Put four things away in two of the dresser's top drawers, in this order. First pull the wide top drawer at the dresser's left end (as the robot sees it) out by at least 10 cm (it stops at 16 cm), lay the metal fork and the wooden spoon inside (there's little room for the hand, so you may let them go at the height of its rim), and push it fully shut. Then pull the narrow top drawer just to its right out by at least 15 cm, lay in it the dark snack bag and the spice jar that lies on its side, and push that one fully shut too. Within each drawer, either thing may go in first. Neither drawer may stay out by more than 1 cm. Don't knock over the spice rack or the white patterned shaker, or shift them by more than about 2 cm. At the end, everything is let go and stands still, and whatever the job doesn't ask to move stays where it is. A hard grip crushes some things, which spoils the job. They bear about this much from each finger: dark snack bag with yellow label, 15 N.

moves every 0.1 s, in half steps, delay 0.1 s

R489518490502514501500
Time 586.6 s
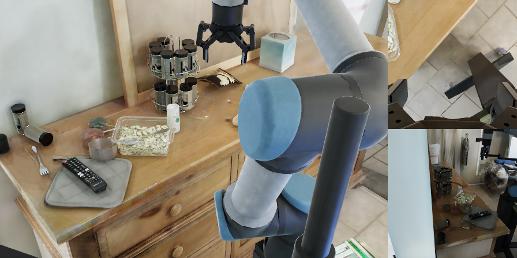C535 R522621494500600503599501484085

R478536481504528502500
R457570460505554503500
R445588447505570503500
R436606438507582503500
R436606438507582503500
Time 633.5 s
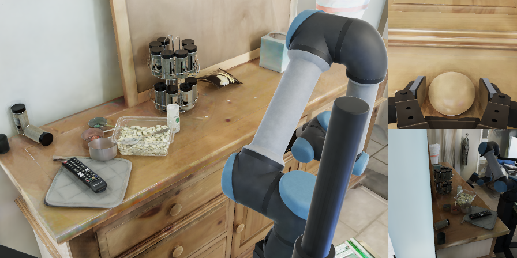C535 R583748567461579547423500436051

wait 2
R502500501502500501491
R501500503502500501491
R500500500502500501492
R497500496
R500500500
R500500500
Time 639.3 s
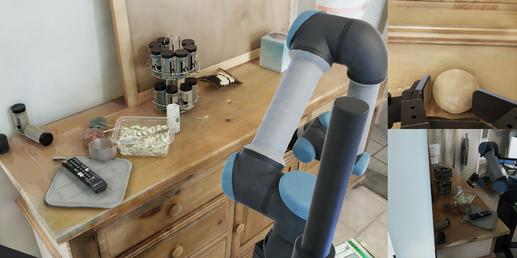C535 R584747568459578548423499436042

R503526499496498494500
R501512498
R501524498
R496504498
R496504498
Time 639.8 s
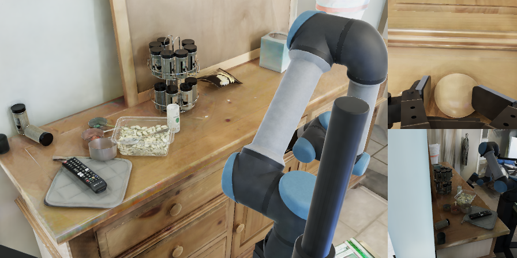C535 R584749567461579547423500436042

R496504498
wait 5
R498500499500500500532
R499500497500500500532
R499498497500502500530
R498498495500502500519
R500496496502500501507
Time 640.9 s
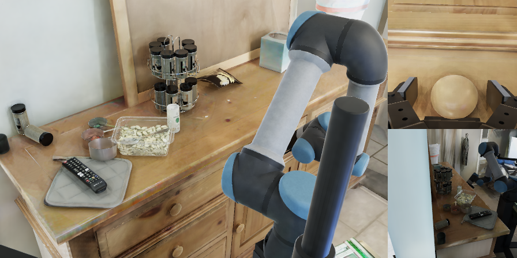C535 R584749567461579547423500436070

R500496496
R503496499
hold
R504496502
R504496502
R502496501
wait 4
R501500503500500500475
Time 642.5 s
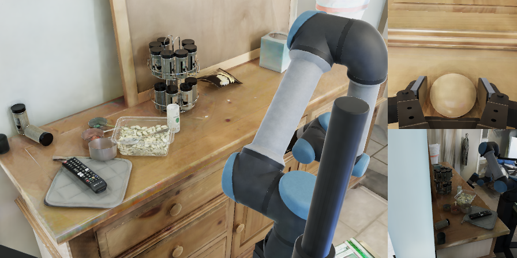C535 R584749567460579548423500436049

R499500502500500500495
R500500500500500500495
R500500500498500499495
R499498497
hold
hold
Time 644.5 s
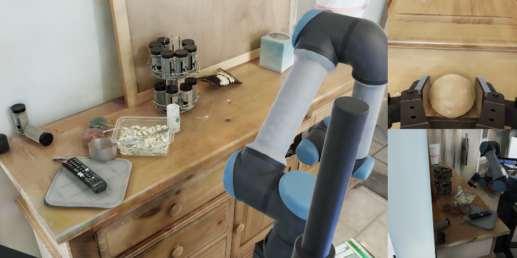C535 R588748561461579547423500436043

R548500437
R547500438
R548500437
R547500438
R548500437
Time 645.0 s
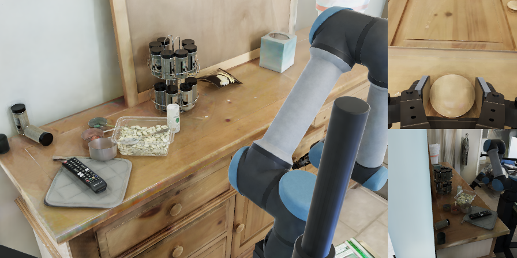C535 R599748548461579547423500436043

R547500438
R548500437
R546500436
R548500437
R547502438
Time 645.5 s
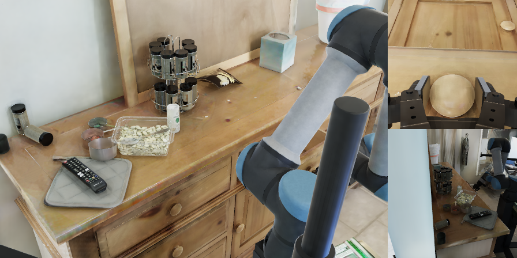C535 R611748534461579547423500436043

R545502438
R546500436
R541500442
R536500448
R519502469
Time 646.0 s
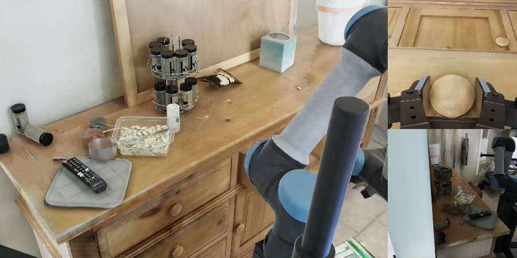C535 R622748521461579547423501436043

R507502486
R497502496
R495502496
R495502496
R497502496
R497502496
R495502496
R495502496499500502520
R497500496499500502520
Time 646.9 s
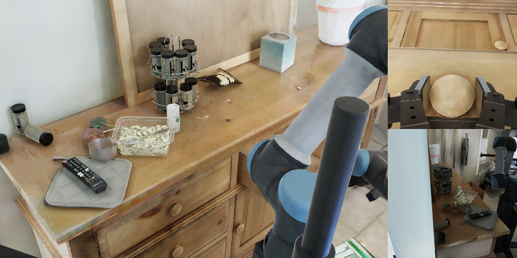C535 R624748519461579547423501436044

R508484484499500502519
R520466472500500500508
R525428467492500494500
R518404471486500489500
R497376492473502478500
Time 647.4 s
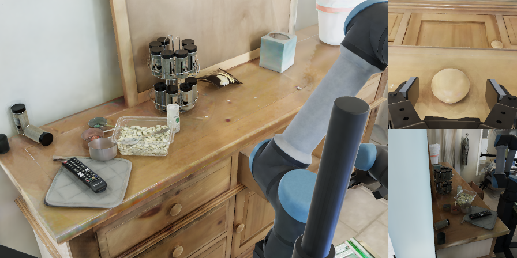C535 R627740514462581545423500436064

R480368510466502470500
R453366537461508470521
R443372550464516474521
R423386572470528483520
R415396585475536488508
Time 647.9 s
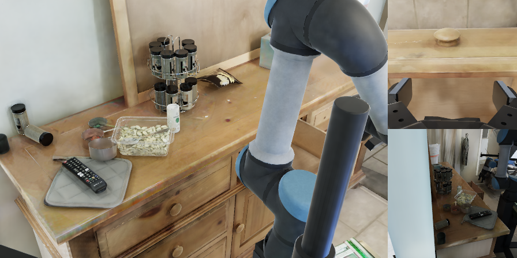C535 R619711520482596523419499442081

R406406595477540491500
R406408595478540490500
R402410597480540490500
R401412599482542491500
R398422602485542495500
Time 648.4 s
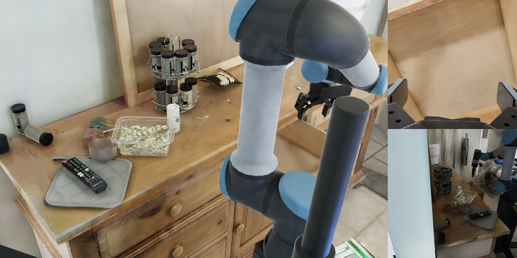C535 R598689541495599509405497470085

R395430603487544496500
R391442607489544499500
R389450611491546500500
R386464614495544502500
R386470614497546501500
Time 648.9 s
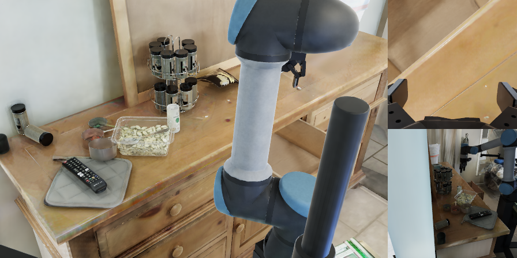C535 R573674565498600501400498505085

R383478615498544504500
R383478615500546504500
R380482616500544504500
R381482614501546503500
R387484610500542504500
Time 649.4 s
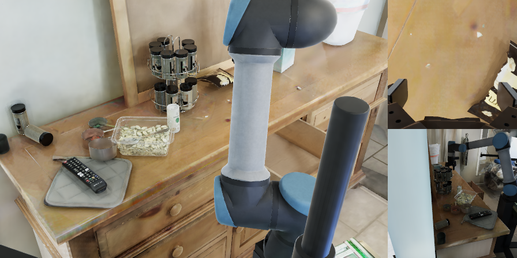C535 R547668591496600502409496540085

R394482605500542504500
R418488578500530504500
R440494556499522502500
R471502524500510500500
R486504511
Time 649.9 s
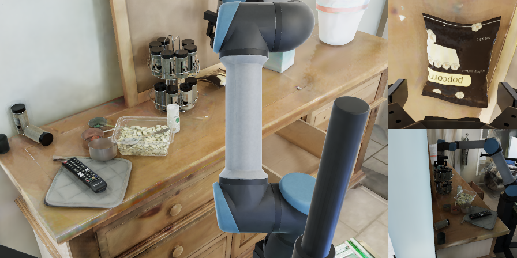C535 R528664610495600504422493562085

R497506501
hold
hold
hold
hold
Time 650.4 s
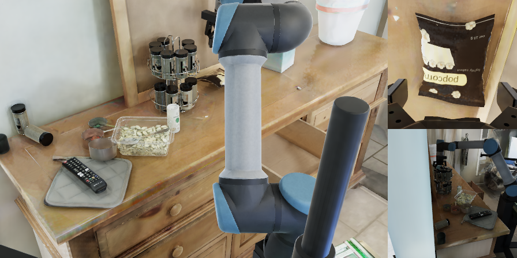C535 R527664611495600504423493563085

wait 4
R501520503
R500542504
R501580507
R500606509
R498610508
R499600506
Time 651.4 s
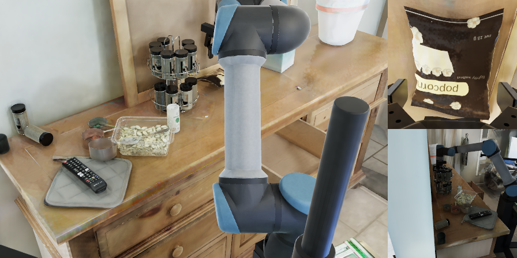C535 R527679613495600504423493563085

R499584502
R497578501
R496556498
R499540497
R500520496
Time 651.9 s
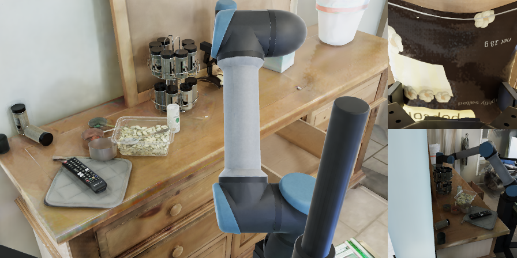C535 R526695614495600504423493563085

R502512496
R502506496
R502504496
hold
hold
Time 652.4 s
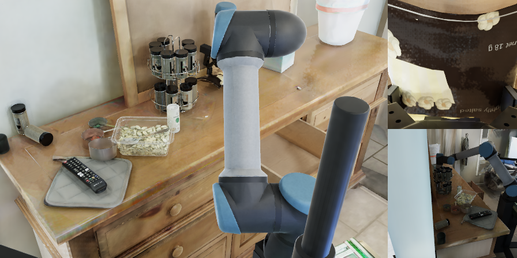C535 R526697613495600504423493563085

hold
R500500500500498500468
R500500500500498500468
R500500500500500500470
R500500500500500500484
hold
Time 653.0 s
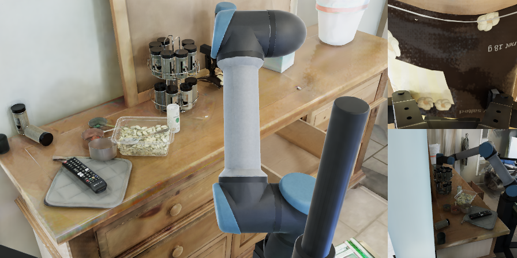C535 R526697613495600504423493563054

hold
R504476497
R507454495
R522426482
R537412473502502501500
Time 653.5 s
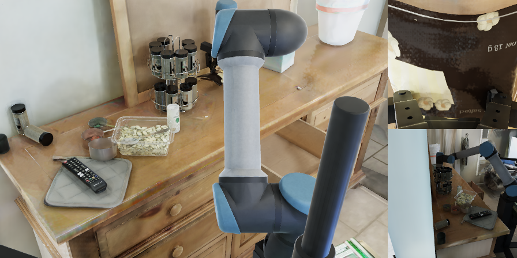C535 R527693612495600503422494563053

R568428455502504501500
R588454442502506501500
R606480431502506501500
R609486430502508501500
R612492429502508501500
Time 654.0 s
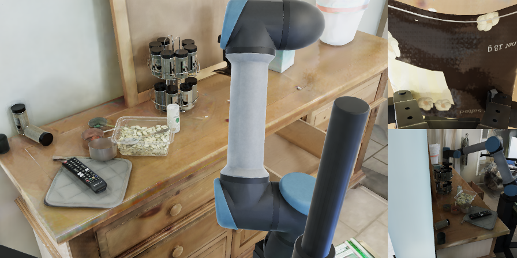C535 R544683600495600503425494566053

R610494428503508499500
R610494428503506499500
R612494429503506499500
R612494427502506501500
R612494429502508501500
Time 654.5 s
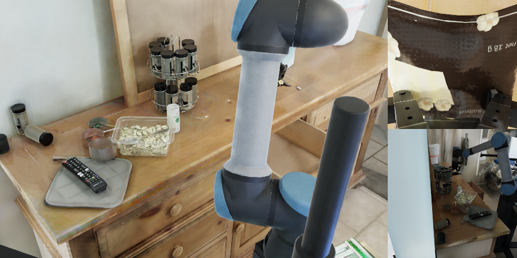C535 R570684583495600504429494570053

R612494429502508501500
R612496429501508498500
R611498427501506498500
R610502428503506499500
R603526434502506501500
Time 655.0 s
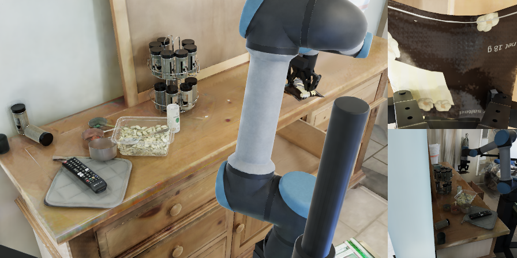C535 R595685567495600504433494574053

R593550440502506501500
R567580457
R548594470
R522608486
R511612492
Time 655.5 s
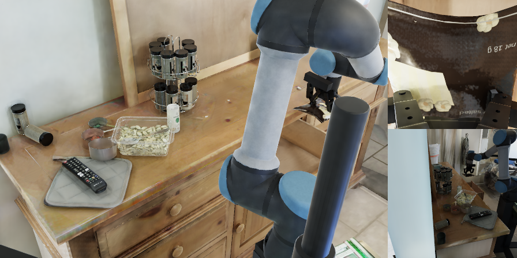C535 R612700556495600505435493576053

R501616498
R503618499
R503618499
R503616499
R501616498
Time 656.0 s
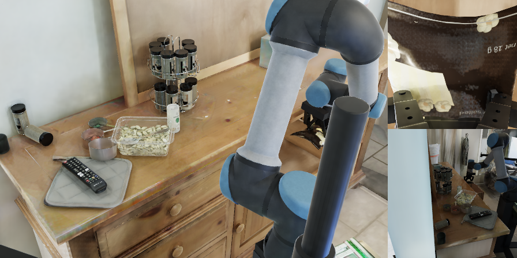C535 R613727555495600505435493576053

R501616498
R501602498
R500588500
R500566500
R502556501
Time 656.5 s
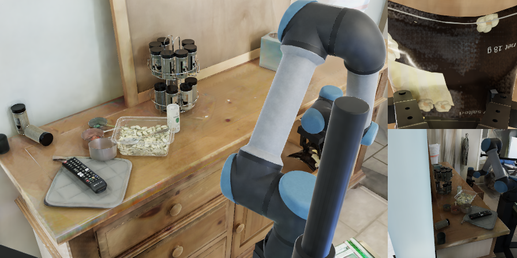C535 R613750554495600504435493576053

R503542504
R503540504
R502522505
R502510505
R504498506
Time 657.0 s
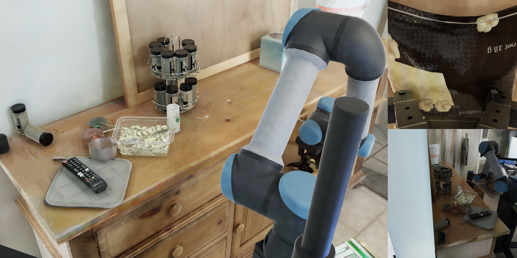C535 R612759554495600504435493576053

R504498506
R504498506
R504498506
R501498503
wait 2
R502498501501502498523
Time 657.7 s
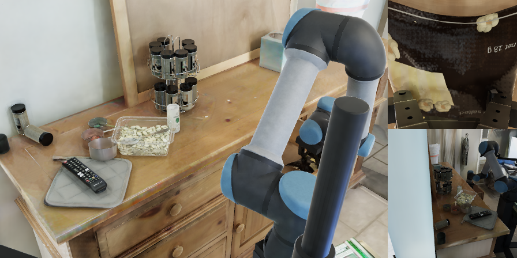C535 R613759554495600505435493576053

R502498501501502498523
R500498500500500500522
R498500499500500500510
R498476499
R500452500
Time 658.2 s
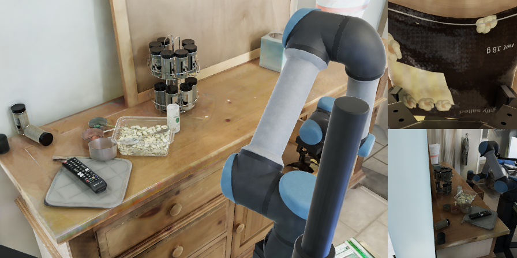C535 R613759554495600505436493576076

R498416499
R498396499
R495372497
R494362495
R492356494
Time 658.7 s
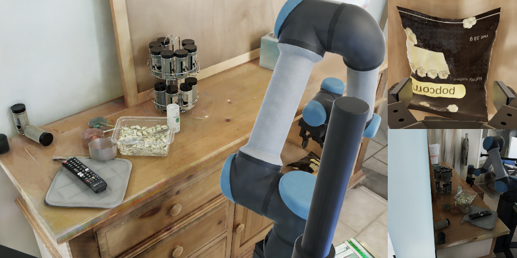C535 R613738554495600505436493576076

R492356494
R489356495500498500500
R486356493
R459364483500490500490
R435374473499484497490
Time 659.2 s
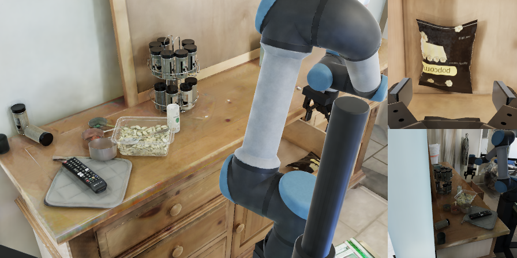C535 R610706552495600505435493576076

R398400458499474497491
R379424447497470496500
R363444439497466496500
R361452438498466495500
R358456434499466497500
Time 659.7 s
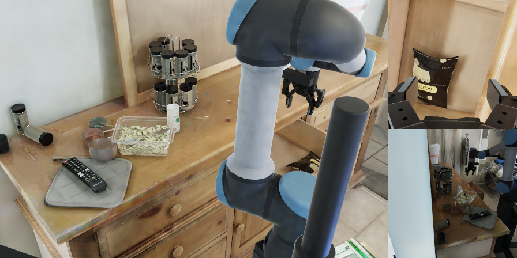C535 R586686542497600502421496561066

R358456434497466496500
R358458436497464496500
R357460438497464496500
R356466440499464497500
R355468442499464497500
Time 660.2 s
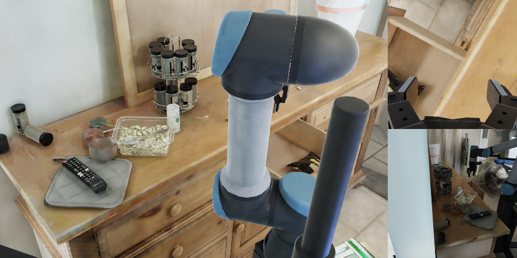C535 R554676528499600501407499536066

R351476444501462498500
R351478446501460498500
R350482452503460499500
R348482456503460499500
R347486458503460499500
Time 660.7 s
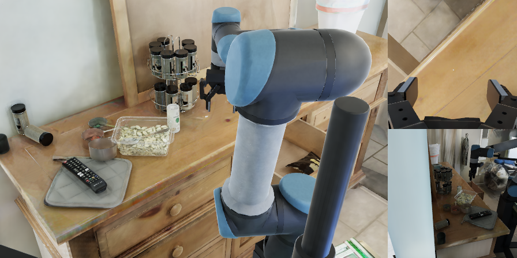C535 R519670516500600502400500506066

R346486460503460499500
R346488460504458502500
R347490462504458502500
R346490461504460502500
R344490465503460499500
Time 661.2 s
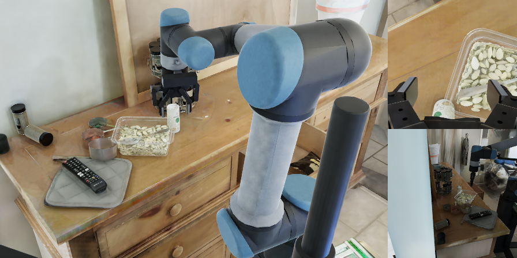C535 R485668507498600504403499474066

R343492471504462500500
R343496480504462500500
R340498492504466502500
R340500501504466502500
R339502512504468502500
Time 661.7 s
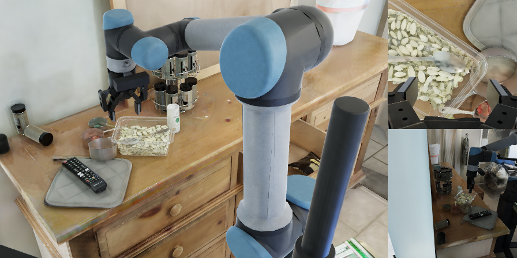C535 R452666502496600506414500449066

R343506518504470502500
R342508529502474501500
R344510534501476503500
R345512537503476504500
R347512537503476504500
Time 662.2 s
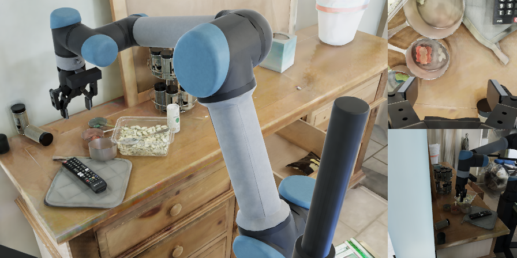C535 R413667508492599507429500430066

R355512535504478502500
R362510534502480501500
R397510521502484501500
R426510516500488500500
R467508504
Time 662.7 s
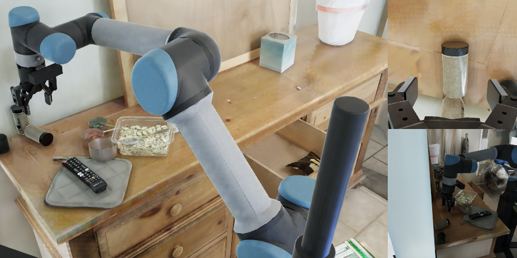C535 R383668516489599508440500420066

R484506501
R497506496
R497504496
R499504497
R499504497
R499504497
R499504497
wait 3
R498520504
R497538505
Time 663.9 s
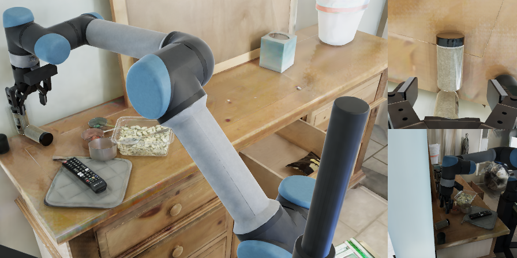C535 R380669516489599508442500419066

R495570511
R495588515
R495592515
R494580513
R495570511
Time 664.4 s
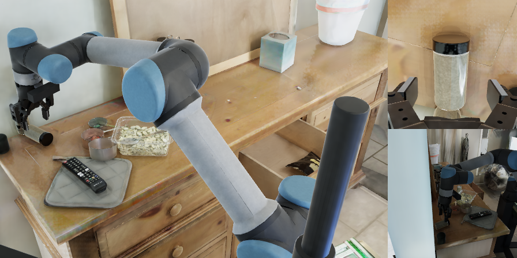C535 R378685518489599508442500419066

R495566511
R498550508
R499534506
R502516505
R503508504
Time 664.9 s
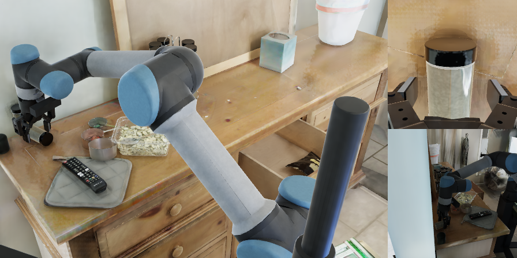C535 R377696519489599508442500419066

R505502504
R505502504
R503500504
R503500504
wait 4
R500498500502498501460
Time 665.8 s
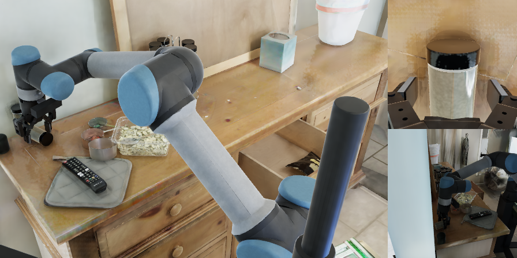C535 R377697520489599508442500419066

R500498500500498500460
R500498500500498500460
R500496500500500500466
R500500500502500501477
R500498500500500500477
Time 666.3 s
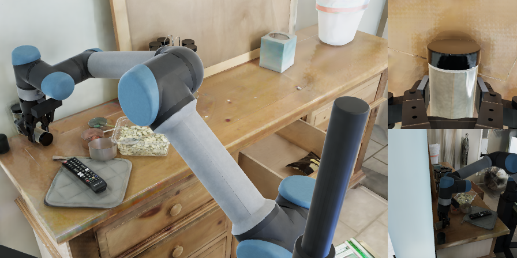C535 R377697520489599508442500418040

R504474495500500500477
R509452491
R521414484
R531392477
R560386471
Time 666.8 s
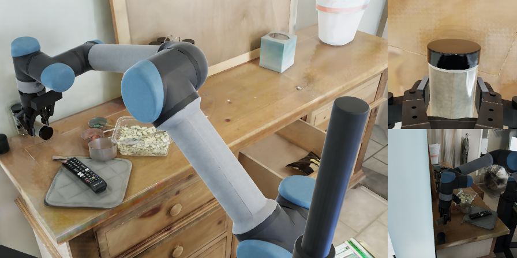C535 R380688518489599507442500418040

R584400469502504501490
R623432470502506501490
R644456472502508501490
R661478473500508500490
R661482475499508502490
